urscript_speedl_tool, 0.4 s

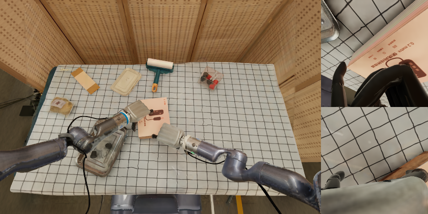R 31 690 105, -9 98 -15, -88 -1 47, 106, tips -3 66 143, -4 161 140, -23 81 103, -33 82 79, -50 83 72. L -89 686 201, 27 90 -33, 63 10 77, 103, tips 23 64 141, 30 156 143, 35 78 87, 45 82 70, 57 85 57. Camera 748, 0 93 37, 100 0 0

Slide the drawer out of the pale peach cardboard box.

speedl(in_tool([0.000, -0.001, 0.006, 0.01, 0.00, 0.00]), a=5) # right
rq_move(0) # right
set_thumb([0.000, 0.000, 0.000]) # right
set_index([0.000, 0.000, 0.000]) # right
set_middle([0.000, 0.000, 0.000]) # right
set_ring([0.000, 0.000, 0.000]) # right
set_little([0.000, 0.000, 0.000]) # right
speedl(in_tool([-0.003, 0.007, -0.011, -0.03, 0.00, 0.01]), a=5) # left
rq_move(0) # left
set_thumb([0.000, 0.000, 0.000]) # left
set_index([0.000, 0.000, 0.000]) # left
set_middle([0.000, 0.000, 0.000]) # left
set_ring([0.000, 0.000, 0.000]) # left
set_little([0.000, 0.000, 0.000]) # left
